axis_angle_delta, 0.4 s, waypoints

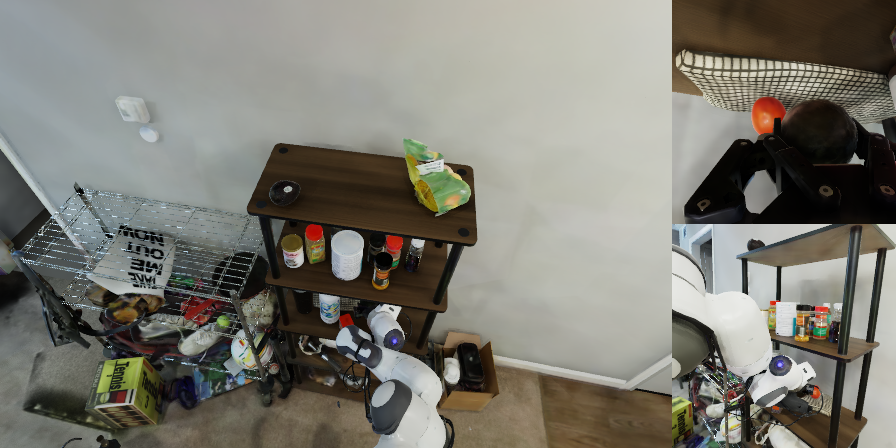R 744 -21 88, 68 33 -66, -44 90 0, 63. Camera -20 -75 1469, 63 15 -76, 23 -97 0

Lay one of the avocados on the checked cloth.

position: 4.3 4.0 -1.3; rotation: 0.25 -0.35 0.91 8.8; gripper: 6.3
